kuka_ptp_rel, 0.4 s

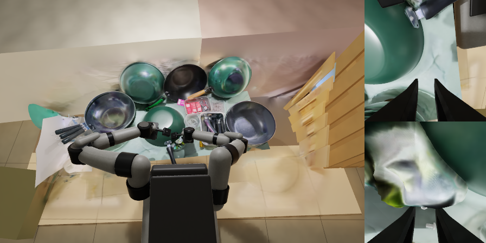R joints -38 30 -76 -99 -17 59 -50, 366 -65 11, 1 -2 -100, 100 4 1, 26. L joints -60 65 -79 -134 -9 50 -60, 324 148 189, 1 -1 -100, -99 17 -1, 21. Camera -157 -1 1313, 46 -2 -89, -2 -100 1

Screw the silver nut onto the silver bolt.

R: PTP_REL {A1 -0.56, A2 0.74, A3 -0.13, A4 -1.25, A5 0.24, A6 0.47, A7 -0.28}
R: GRIP(25.3)
L: GRIP(21.1)
